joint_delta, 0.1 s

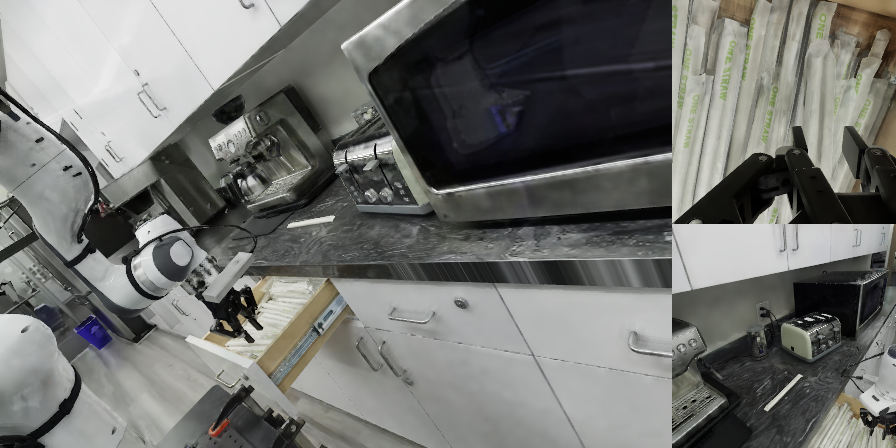R joints 24 13 7 -157 -17 171 -59, 330 216 -71, 4 -1 -100, -96 -27 -4, 33. Camera 138 -698 333, 49 81 -32, 62 -58 -53

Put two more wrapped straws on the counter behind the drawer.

R503497495488494523504499
